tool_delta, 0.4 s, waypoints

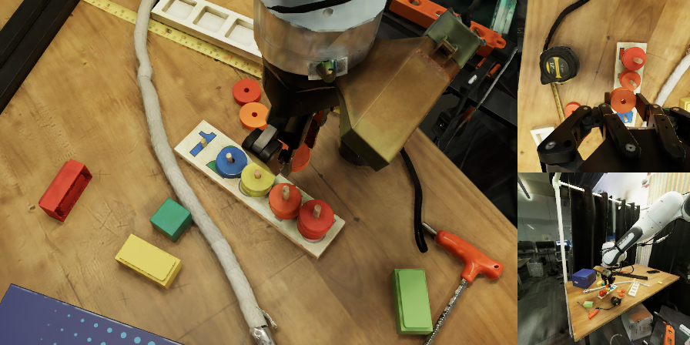R 36 454 256, 0 100 -3, -61 -2 -79, 35. Camera 546, 0 89 45, 100 0 0

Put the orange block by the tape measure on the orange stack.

R512523522503499502489
